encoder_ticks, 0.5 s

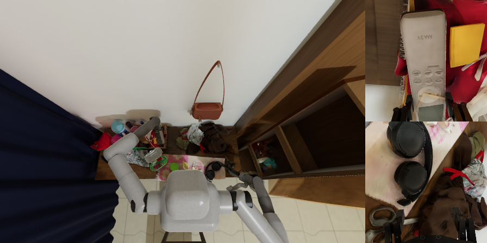R joints -72 38 34 -123 -69 -44 6, 178 -285 113, 46 54 -71, 47 53 71, 72. L joints -85 39 111 -76 24 -33 -56, 495 225 96, 10 1 -99, -19 98 -1, 46. Camera 79 17 1323, 37 1 -93, -2 -100 -2
1226,2477,2435,644,1259,1545,2111,72,1080,2491,3314,1181,2317,1675,1413,46

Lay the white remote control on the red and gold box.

1226,2477,2435,644,1259,1545,2111,72,1088,2490,3316,1184,2322,1683,1419,61
